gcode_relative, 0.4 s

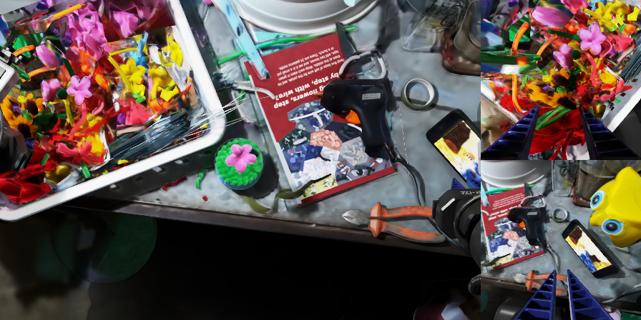R 346 -173 166, 56 12 -82, 20 -98 0, 17. L 338 443 128, 39 -11 -91, -37 -93 -5, 58. Camera 178 100 1062, 17 3 -98, 15 -99 0

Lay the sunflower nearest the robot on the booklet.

T1 G91 G1 X0.0 Y0.0 Z0.0 A0.0 B0.0 C0.0 S18.0
T2 G91 G1 X5.4 Y-1.9 Z-12.0 A0.0 B0.0 C0.0 S57.1
